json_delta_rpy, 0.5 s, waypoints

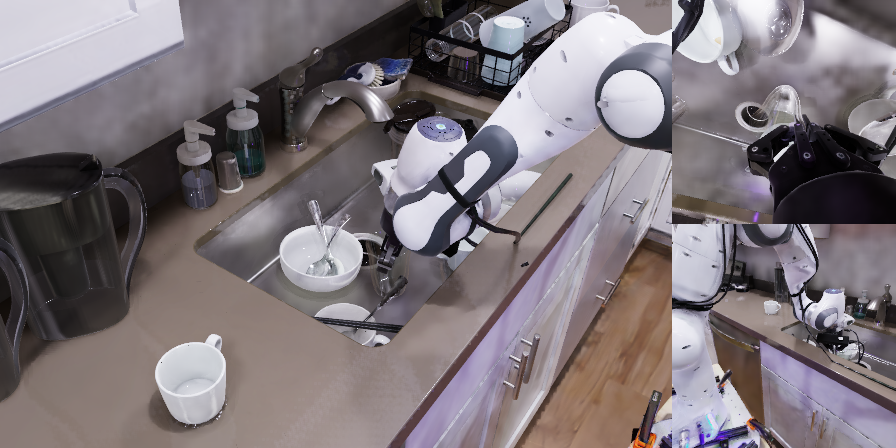R 625 -51 -100, 26 1 -96, -46 88 -12, 8. Camera -15 687 768, 56 -54 -62, -69 -72 0

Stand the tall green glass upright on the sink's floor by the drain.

{"arm": {"position": {"x": 5.0, "y": -43.1, "z": 77.3}, "rotation": {"roll": -0.1, "pitch": 0.0, "yaw": 0.0}, "grip": 0.00}}
